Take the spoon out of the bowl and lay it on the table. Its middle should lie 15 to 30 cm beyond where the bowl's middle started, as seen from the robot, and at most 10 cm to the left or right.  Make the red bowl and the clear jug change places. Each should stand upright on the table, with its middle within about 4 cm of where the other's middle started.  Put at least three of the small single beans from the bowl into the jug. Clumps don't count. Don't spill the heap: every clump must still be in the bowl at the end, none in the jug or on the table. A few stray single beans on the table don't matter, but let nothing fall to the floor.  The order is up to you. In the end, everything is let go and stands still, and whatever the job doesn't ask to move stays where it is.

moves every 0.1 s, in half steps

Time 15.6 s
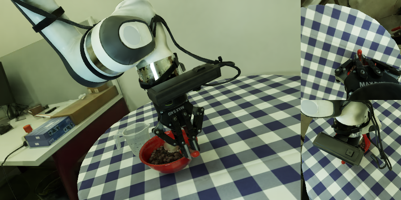C517 R504574351508598481407500463016e438422317

R500500500500500500484
R500500500500500500484
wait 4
R499482502505500503490
R499464502512500504490
R499446502519500508490
R495428502524500510490
R490430497524498510490
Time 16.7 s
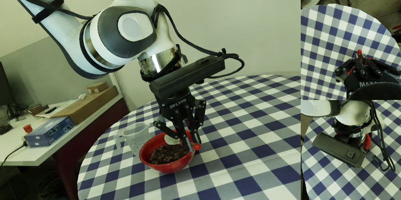C517 R506569352506599487406501465016e438420313

R483438493519498510490
R477458492513496509490
R472474492509496509490
R472484494507496508490
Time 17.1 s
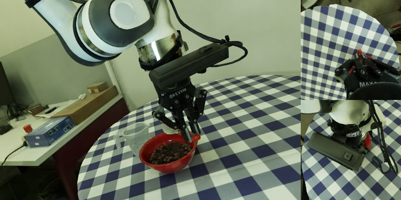C517 R507564352505600492406502465016e437417308

R474488493505496507490
R479488493503498506490
R480488494503498506490
R483486493504498505490
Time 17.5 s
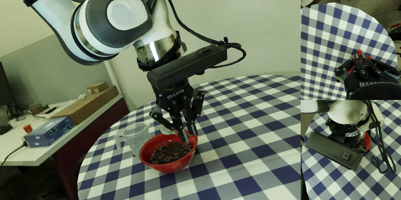C517 R505563352503600493407501464016e437416307

R488488496
R493492496
R496498498
hold
